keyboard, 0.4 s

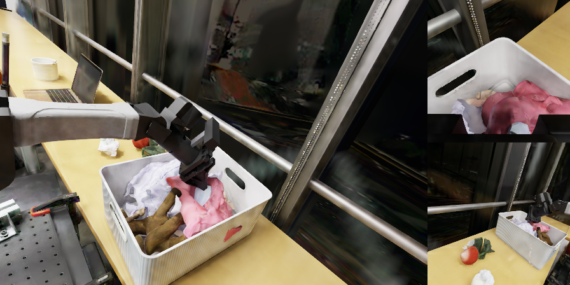R 63 407 486, 81 58 8, 2 11 -99, 26. Camera 560, 11 49 87, 97 -22 0

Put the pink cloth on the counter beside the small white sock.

> r1 x26
